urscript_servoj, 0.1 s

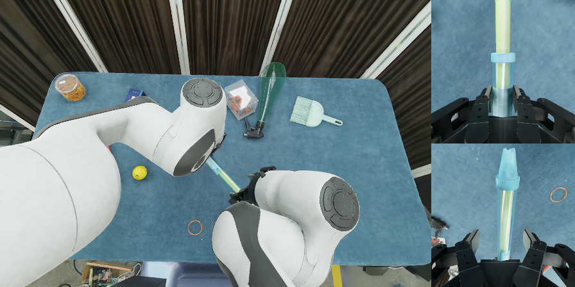R joints 9 -20 20 -163 45 159 75, 378 -61 186, 24 29 -93, -76 65 1, 60. L joints 16 8 -39 -135 8 141 -121, 469 49 143, 0 0 -100, 73 -68 0, 26. Camera 240 13 813, 38 2 -93, 9 -100 2
servoj([0.1583, -0.3486, 0.3483, -2.8398, 0.7904, 2.7718, 1.3060]) # right
rq_move(75) # right
servoj([0.2705, 0.1478, -0.6744, -2.3486, 0.1405, 2.4568, -2.1115]) # left
rq_move(177) # left

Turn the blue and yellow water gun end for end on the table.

servoj([0.0572, -0.6685, 0.2182, -2.9467, 0.6377, 2.5081, 1.2426]) # right
rq_move(74) # right
servoj([0.2702, 0.1311, -0.7044, -2.3778, 0.1322, 2.4719, -2.0213]) # left
rq_move(255) # left
